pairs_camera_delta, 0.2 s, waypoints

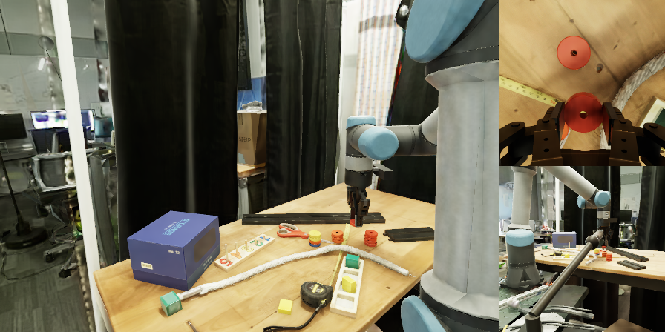R 322 157 848, 5 97 24, -3 24 -97, 33. Camera 466, -5 -97 -24

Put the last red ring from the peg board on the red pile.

position x=+22 y=-1 z=+3 rotation rx=+0.3 ry=+0.0 rz=-0.1 grip=-18
